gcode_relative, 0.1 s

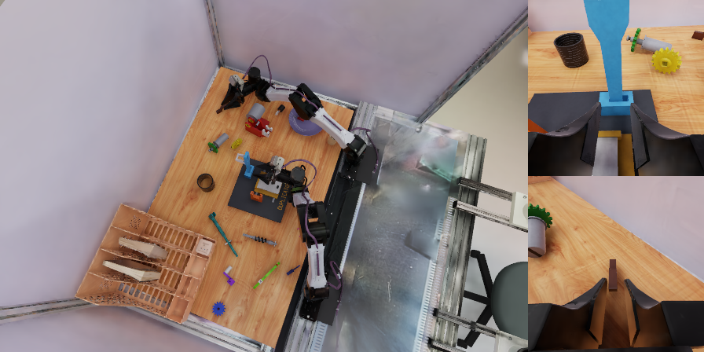R 648 -359 27, 60 80 -1, 80 -60 0, 24. L 384 -90 71, 100 2 0, 2 -100 -5, 34. Camera 214 303 1349, 10 -28 -95, -94 -34 0

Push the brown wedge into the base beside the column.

T1 G91 G1 X0.0 Y0.0 Z0.0 A0.0 B0.0 C0.0 S20.7
T2 G91 G1 X0.0 Y0.0 Z0.0 A0.0 B0.0 C0.0 S33.5
